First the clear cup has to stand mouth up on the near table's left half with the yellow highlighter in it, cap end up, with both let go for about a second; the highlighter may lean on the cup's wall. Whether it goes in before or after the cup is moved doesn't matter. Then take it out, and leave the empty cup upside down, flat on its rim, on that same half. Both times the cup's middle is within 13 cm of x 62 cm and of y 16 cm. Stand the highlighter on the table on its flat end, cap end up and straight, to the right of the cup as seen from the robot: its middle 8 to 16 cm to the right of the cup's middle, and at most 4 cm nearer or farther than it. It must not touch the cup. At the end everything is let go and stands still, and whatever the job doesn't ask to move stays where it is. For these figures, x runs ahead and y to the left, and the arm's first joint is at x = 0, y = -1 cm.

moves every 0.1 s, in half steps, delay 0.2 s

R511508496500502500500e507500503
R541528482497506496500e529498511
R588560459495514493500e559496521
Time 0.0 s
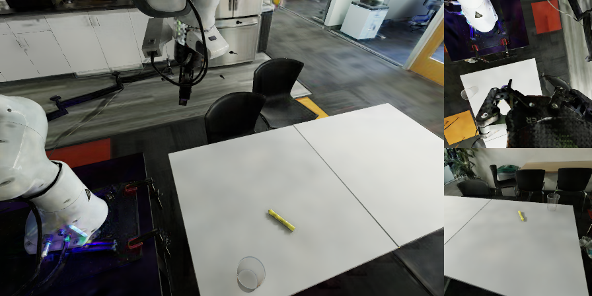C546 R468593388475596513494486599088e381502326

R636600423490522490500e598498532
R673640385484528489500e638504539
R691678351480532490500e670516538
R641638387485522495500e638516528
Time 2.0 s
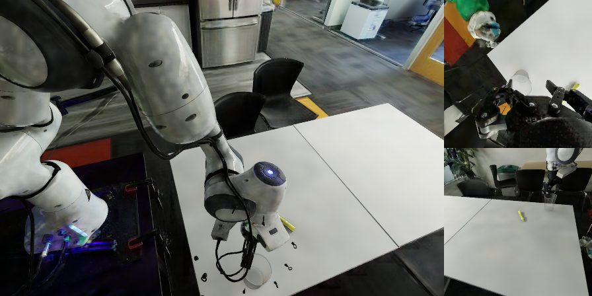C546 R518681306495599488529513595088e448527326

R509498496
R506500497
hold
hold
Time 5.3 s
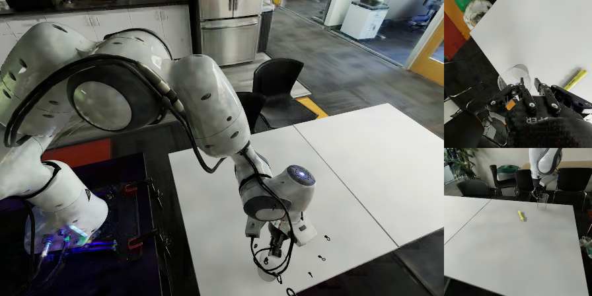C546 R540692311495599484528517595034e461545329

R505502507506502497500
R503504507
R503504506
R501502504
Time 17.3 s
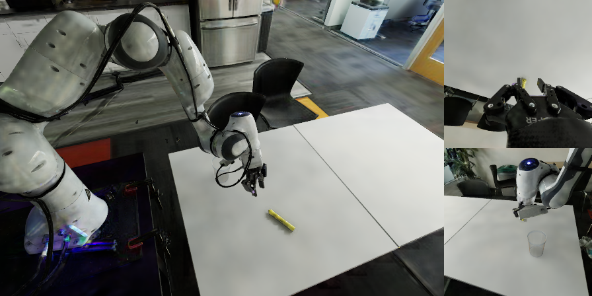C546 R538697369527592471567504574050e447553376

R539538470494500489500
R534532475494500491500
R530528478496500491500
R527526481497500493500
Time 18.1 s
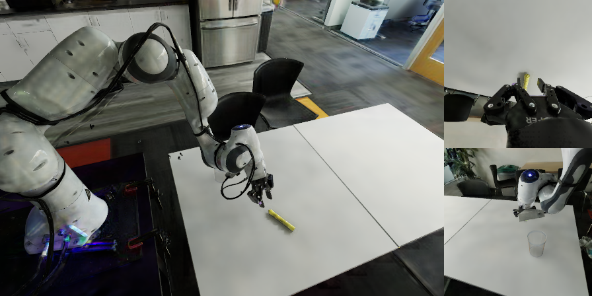C546 R546704361534588466569501572050e449563379

R520522486
R517520491
R513518493
R511514494
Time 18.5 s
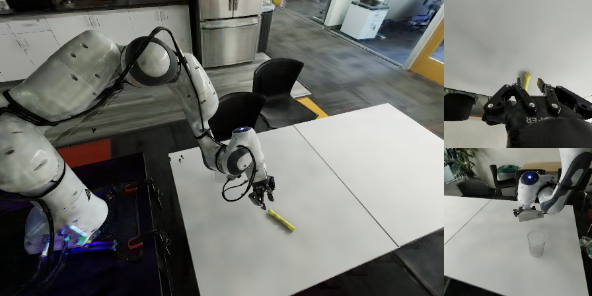C546 R547705359535587465570501571050e449566379

R509514494
R507512495
R506510497
R504506499
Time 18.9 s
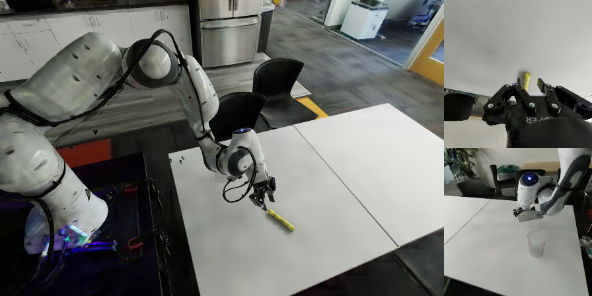C546 R548706359535587465570500571050e449567380

hold
hold
R498496500
R498496498
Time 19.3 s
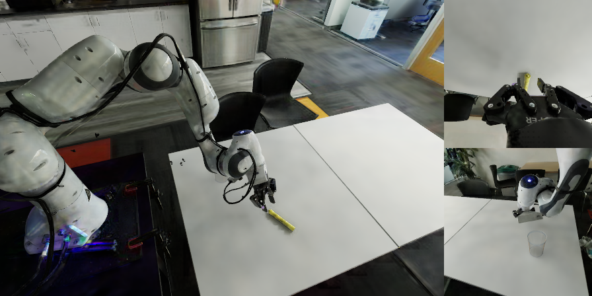C546 R549707358536586465570500571050e450569380

R498496498
R496498499
R496498501
R496498501
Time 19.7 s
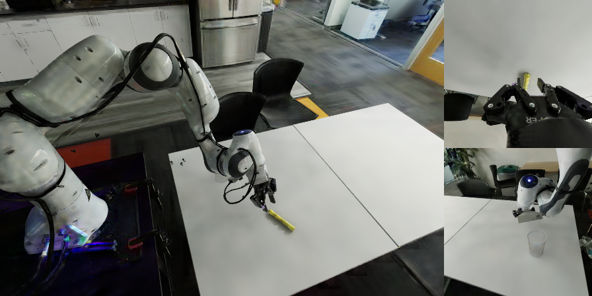C546 R549707358536586464570500571050e450569380

R496498501
R496498501
R496498501
R496498501
R496498501
R496498501
R496498501
R496498501
R496498501
R496498499
R496500499
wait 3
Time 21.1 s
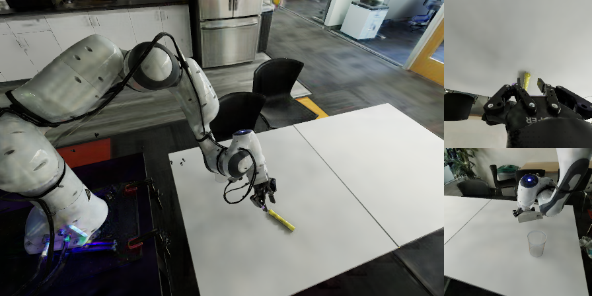C546 R549707358536586464570500571050e450569380

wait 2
R502502500
R504504497
R505508495
R508512490
R508514490
R512520488
R514524489500498500500
R515524491
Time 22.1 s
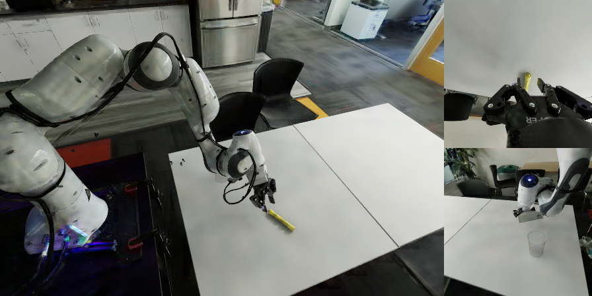C546 R548707358535587464570501571050e450569380

R517526493
R519530494
R520528498
R520530500
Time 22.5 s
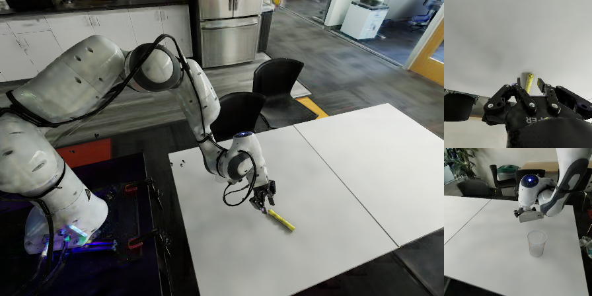C546 R548708356534587464570502571050e451569379

R520532500
R521532502
R523532502
R523528502
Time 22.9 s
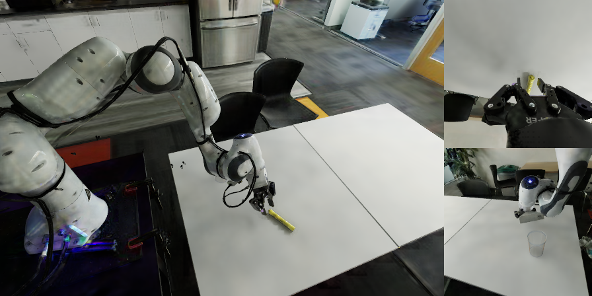C546 R548710356534587464570502571050e451570379

R522526500
R520522500
R520520500
R521518502
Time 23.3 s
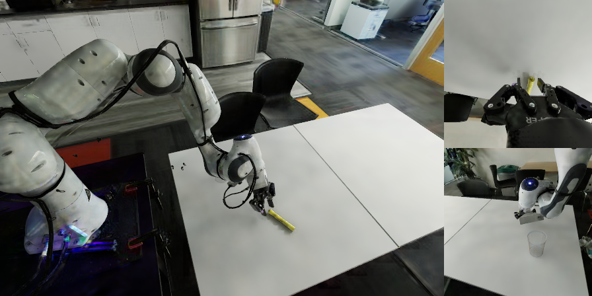C546 R548712356534587464570502572050e451572379

R521518502
R516518501
R512514500
R506508501
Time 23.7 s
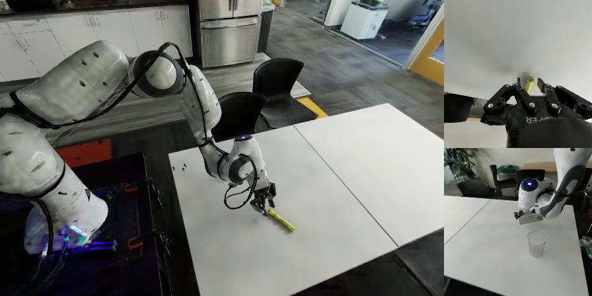C546 R549713356535587465569502572050e452573378

R502502502
hold
R498494502
R498494500
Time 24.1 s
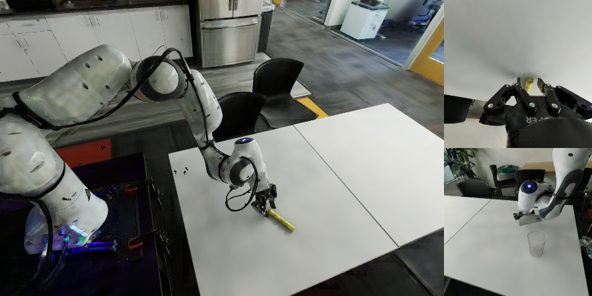C546 R551715356536587465569501573050e452576378

R498496498
R496496499
R496496499
R496496499
